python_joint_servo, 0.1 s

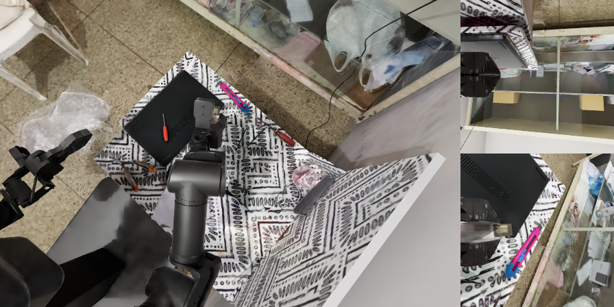R joints -25 -21 24 -96 -32 64 -2, 589 -118 85, 59 29 -75, 44 -90 -1, 24. L joints 30 49 -51 -127 116 -54 -27, 296 192 124, 97 -18 -17, 17 -2 99, 0. Camera 388 -315 861, 15 11 -98, 55 -83 0
right.servo_j([-0.443, -0.371, 0.411, -1.684, -0.564, 1.119, -0.041])
right.gripper.move(0.024)
left.servo_j([0.530, 0.864, -0.889, -2.219, 2.033, -0.951, -0.472])
left.gripper.move(0.000)

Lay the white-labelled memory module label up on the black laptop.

right.servo_j([-0.480, -0.356, 0.473, -1.658, -0.546, 1.106, -0.013])
right.gripper.move(0.000)
